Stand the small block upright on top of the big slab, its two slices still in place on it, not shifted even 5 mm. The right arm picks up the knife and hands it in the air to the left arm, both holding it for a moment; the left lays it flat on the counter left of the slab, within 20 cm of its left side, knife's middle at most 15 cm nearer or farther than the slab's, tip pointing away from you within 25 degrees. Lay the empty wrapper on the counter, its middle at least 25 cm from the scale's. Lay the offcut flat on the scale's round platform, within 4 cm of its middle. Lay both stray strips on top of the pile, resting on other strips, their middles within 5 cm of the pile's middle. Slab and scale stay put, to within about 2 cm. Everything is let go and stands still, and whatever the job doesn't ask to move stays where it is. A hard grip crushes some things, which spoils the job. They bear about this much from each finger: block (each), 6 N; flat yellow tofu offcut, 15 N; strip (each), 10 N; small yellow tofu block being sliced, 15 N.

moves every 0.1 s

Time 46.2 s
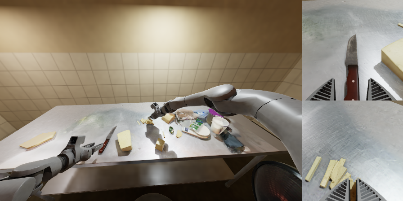C529 R491656422450574545568501574010e575553321 L405645344504565576600499496054e413592199 E500530

R495512498500492499500
R496516499
R498515497
R500512497
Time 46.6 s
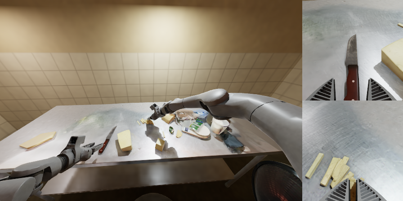C529 R489660423449574543565501576010e571557320 L405645344504565576600499496054e413592199 E500530

R501508497
R500505498
R500504498
R501504498
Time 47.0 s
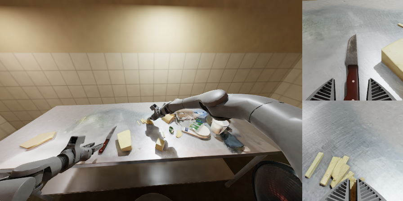C529 R489660423449574543565501576010e571558320 L405645344504565576600499496054e413592199 E500530

R501504498
R501504498
R501502498
hold
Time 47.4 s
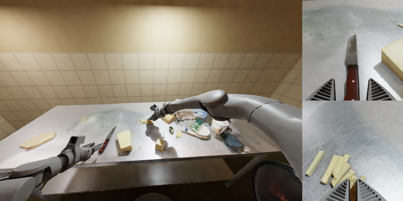C529 R489661422449575542564501577010e571558320 L405645344504565576600499496054e413592199 E500530

hold
hold
hold
hold
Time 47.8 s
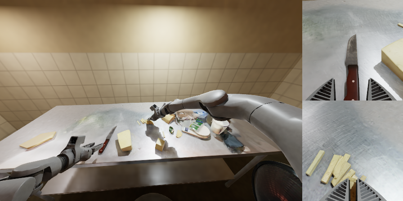C529 R489661422449575542564500577010e571558320 L405645344504565576600499496054e413592199 E500530

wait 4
R500500500500500500509
R500501500500500500509
R500500500500500500506
hold
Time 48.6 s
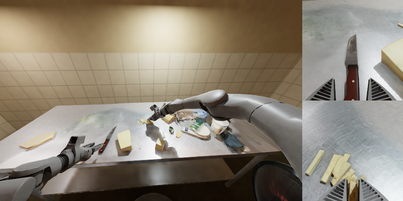C529 R490661422449575542564500577017e572557320 L405645344504565576600499496054e413592199 E500530

hold
hold
R502489496
R505478492
R491478482503507503500
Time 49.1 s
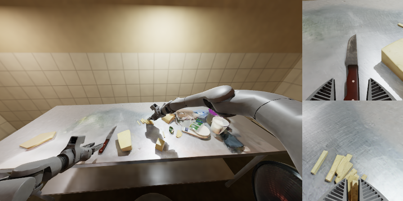C529 R490657419450574544566499576017e576553320 L405645344504565576600499496054e413592199 E500530

R488486485504509504500
R474489472505512507500
R468490470508517507500
R456495458507518509500
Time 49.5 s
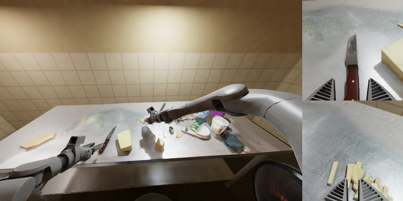C529 R481652410456565561580497561017e583553318 L405645344504565576600499496054e413592199 E500530

R465501466504513507500e495532492
R473503474502508505500e492529492
R489506485501504503500
R494504492
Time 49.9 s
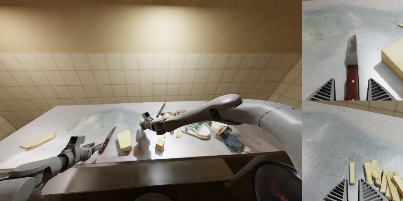C529 R474653402459561568585500552017e581561316 L405645344504565576600499496054e413592199 E500530

R497500499
hold
R498499500
R498498501
R499498501
hold
